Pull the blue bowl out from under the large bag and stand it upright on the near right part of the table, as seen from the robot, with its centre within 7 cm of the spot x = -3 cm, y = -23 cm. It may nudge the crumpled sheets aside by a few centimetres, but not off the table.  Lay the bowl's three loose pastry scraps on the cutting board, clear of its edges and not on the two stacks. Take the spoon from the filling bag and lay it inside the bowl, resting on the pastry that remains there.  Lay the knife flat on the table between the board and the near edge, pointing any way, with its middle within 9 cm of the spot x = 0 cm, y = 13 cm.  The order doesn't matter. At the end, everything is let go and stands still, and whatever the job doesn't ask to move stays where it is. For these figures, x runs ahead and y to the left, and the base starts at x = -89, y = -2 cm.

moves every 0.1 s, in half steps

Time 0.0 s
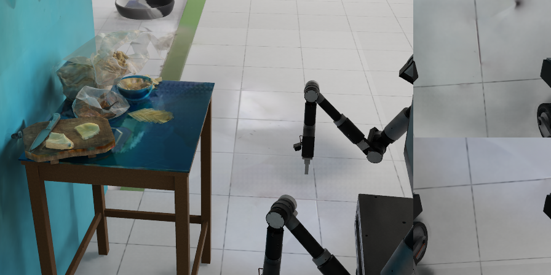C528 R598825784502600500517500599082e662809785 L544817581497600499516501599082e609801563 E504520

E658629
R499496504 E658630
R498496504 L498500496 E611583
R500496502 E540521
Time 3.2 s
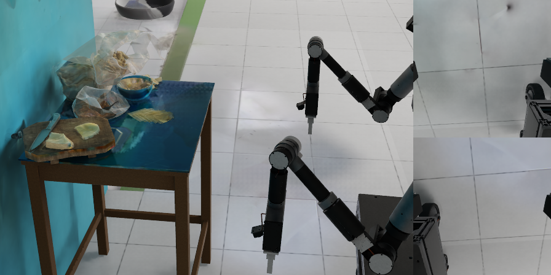C528 R598781784502600500517500599082e662765785 L543774581497600499516501599082e609758563 E531543

R500464500e500464500 L500464500e500464500
R500464500e500464500 L500464500e500464500
R500464500e500464500 L500464500e500464500
R500464500e500466500 L500464500e500466500
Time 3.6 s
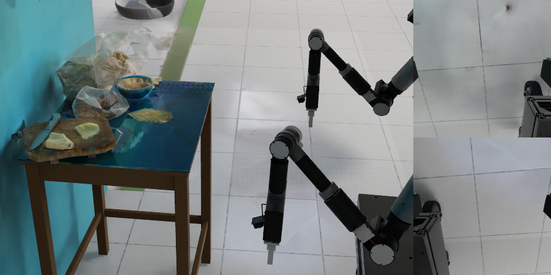C528 R598774784502600500517500599082e662758785 L543767581497600499516501599082e609751563 E531543

R500464500e498466499 L500466500e500466500
R500466500e500464500 L500466500e500466500
R500466500e500464500 L500464500e500464500
R500464500e500464500 L500464500e500464500
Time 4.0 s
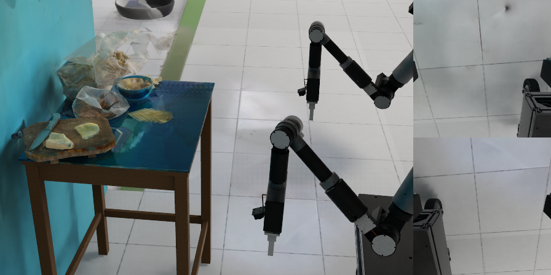C528 R598767784502600500517500599082e662751785 L543760581497600499516501599082e609744563 E531543

R498464499e498464499 L500464500e500464500
R499464502e500464500 L500466500e500464500
R500466500e500464500 L500466500e500464500
R500464500e500464500 L500464500e500464500
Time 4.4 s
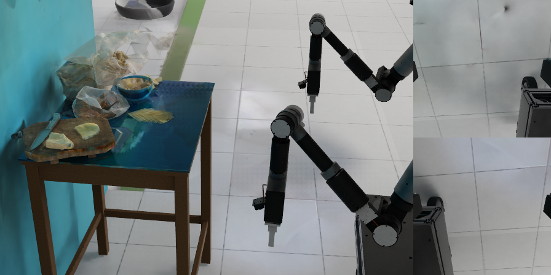C528 R598760784502600500517500599082e662744785 L543753581497600499516501599082e609737563 E531543

R500464500e500464500 L500464500e500464500
R500464500e500464500 L500464500e500464500
R500464500e500466500 L500466500e500466500
R500466500e500466500 L500464500e500466500
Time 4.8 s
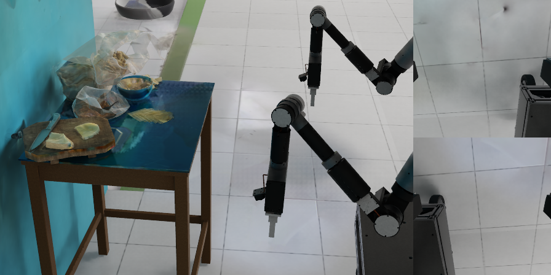C528 R598753784502600500517500599082e662737785 L543746581497600499516501599082e609730563 E531543

R500466500e500466500 L500464500e500464500
R500464500e500464500 L500464500e500464500
R500464500e500464500 L500466500e500464500
R500464500e500464500 L500466500e500464500
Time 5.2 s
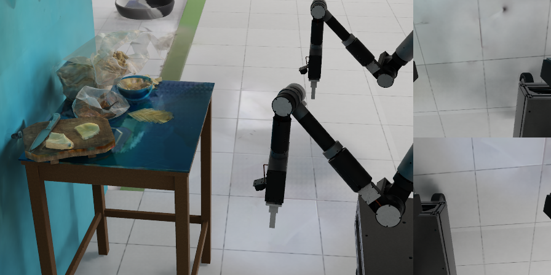C528 R598746784502600500517500599082e662730785 L543739581497600499516501599082e609723563 E531543

R500464500e500464500 L500464500e500464500
R500464500e500464500 L500464500e500464500
R500466500e500466500 L500464500e500464500
R500466500e500466500 L500464500e500466500
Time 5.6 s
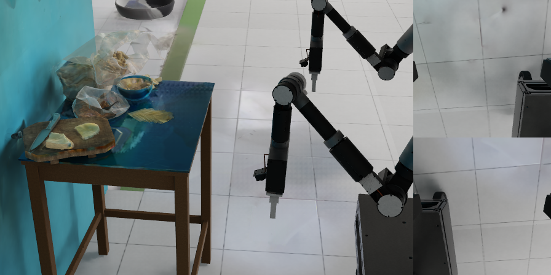C528 R598739784502600500517500599082e662723785 L543732581497600499516501599082e609716563 E531543

R500464500e500464500 L500464500e500466500
R500464500e500464500 L500466500e500464500
R500464500e500464500 L500466500e500464500
R500464500e500464500 L500464500e500464500
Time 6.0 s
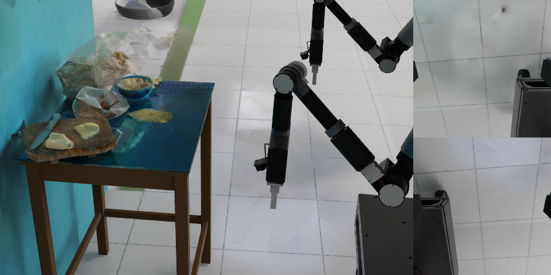C528 R598732784502600500517500599082e662716785 L543725581497600499516501599082e609709563 E531543

R500464500e500464500 L500464500e500464500
R500466500e500466500 L500464500e500466500
R500466500e500466500 L500464500e500466500
R500476500e500476500 L500478500e500476500
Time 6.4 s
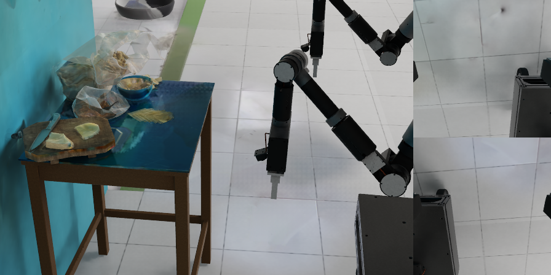C528 R598725784502600500517500599082e662710785 L543718581497600499516501599082e609702563 E531543

R500490500e500490500 L500490500e500490500
Re500498500 Le500498500
Re500498500 Le500498500
Re500498500 Le502498501
Re500498500 Le502498501
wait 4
L500480500500478500460
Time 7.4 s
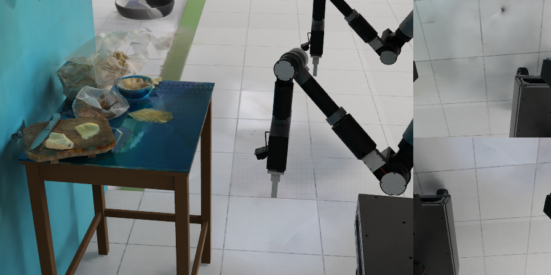C528 R598725784502600500517500599082e662709785 L544717581498600499512502599069e608701564 E531543

L500458500501454498460
L498450504503450499476
L497450503503452499486
L497452503503452499495
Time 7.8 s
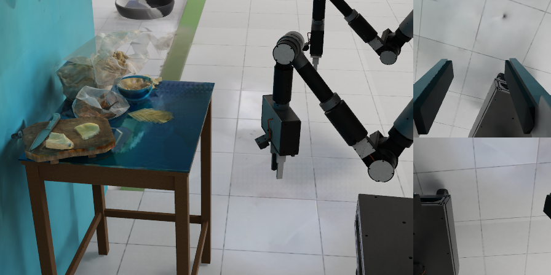C528 R598725784502600500517500599082e662709785 L544707581499600499475501597033e603697574 E531543

L498450504502450501500
L498450504502450501500
L498452504503450499500
L497472503503474499500
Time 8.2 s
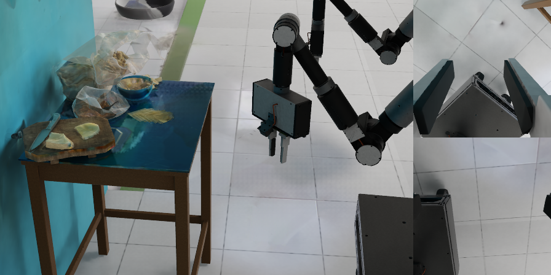C528 R598725784502600500517500599082e662709785 L544697581500600500442500582033e598692582 E531543

L497492503
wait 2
B504501494
B508501489
B511502483
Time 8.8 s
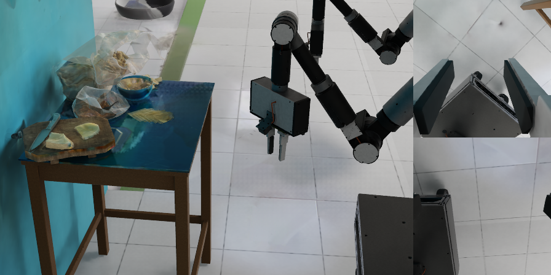C528 R598725785502600500518500598082e662709785 L542697582500600500442500581033e595692584 E531543

B513503481
B514504479
B514504479
B515504479
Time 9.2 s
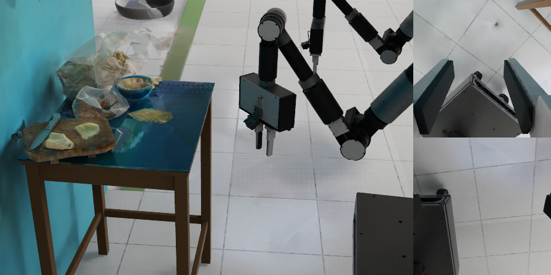C528 R599725788502600500521500598082e663709787 L535697588500600500445500583033e589692587 E531543

B515504479
B515504479
B514504479
B514504479
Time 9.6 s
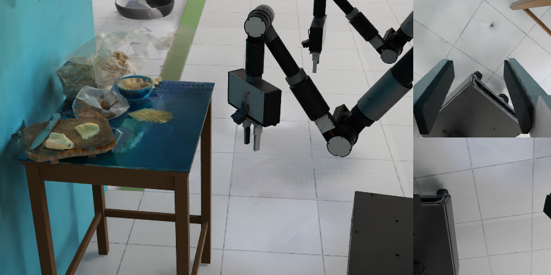C528 R600725792502600500525500597082e663709788 L529697594500600500448500586033e582692591 E531543

B514504479
B514504479
B514504478
B514504478
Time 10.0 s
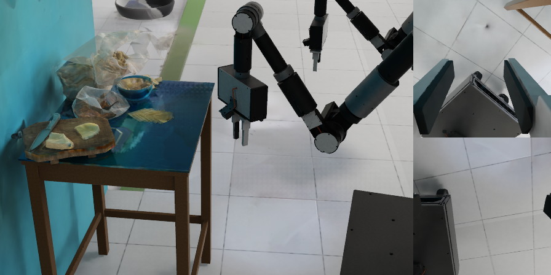C528 R601725795502600500529500596082e664709789 L522697601500600500452500588033e575692596 E531543

B514504479
B514505479
B514505479
B514505479
